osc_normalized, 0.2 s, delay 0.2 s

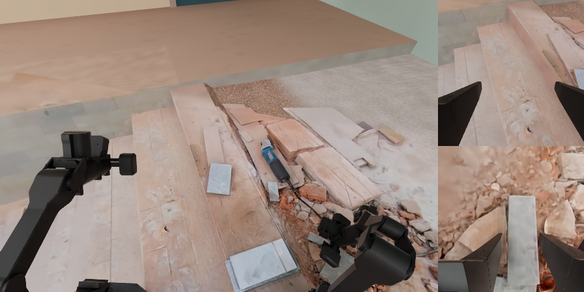R 235 -423 -28, 19 29 -94, 85 -53 0, 42. L 353 303 293, 79 1 -62, 1 -100 0, 86. Camera -84 -51 828, 69 3 -73, 4 -100 -1

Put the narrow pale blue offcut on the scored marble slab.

[-0.001, 0.002, 0.000, 0.003, 0.002, 0.001, 0.54, 0.000, 0.000, 0.000, 0.000, 0.000, 0.000, -1.00]
